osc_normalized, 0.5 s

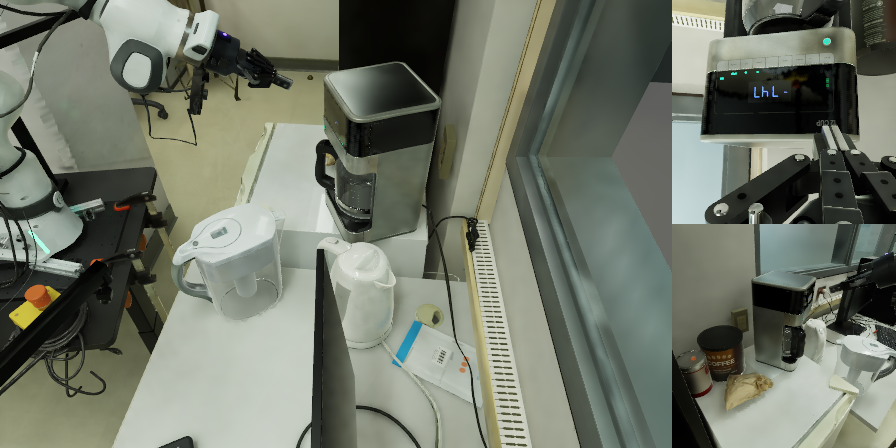R 605 32 502, 85 5 -52, -6 100 1, 0. Camera 626 -846 967, 7 70 -71, 100 -10 0

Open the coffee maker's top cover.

[0.175, -0.007, -0.087, 0.000, -0.034, -0.002, 1.00]
